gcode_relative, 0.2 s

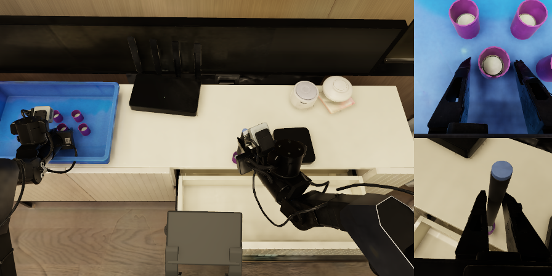R 495 -96 148, 81 39 -44, 44 -90 1, 14. L 566 420 24, 76 7 -65, 8 -100 0, 39. Camera 150 1 854, 44 0 -90, 3 -100 2

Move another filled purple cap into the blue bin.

T1 G91 G1 X0.0 Y0.0 Z0.0 A0.0 B0.0 C0.0 S0.0
T2 G91 G1 X-0.3 Y-0.2 Z-0.5 A0.0 B0.0 C0.0 S40.2
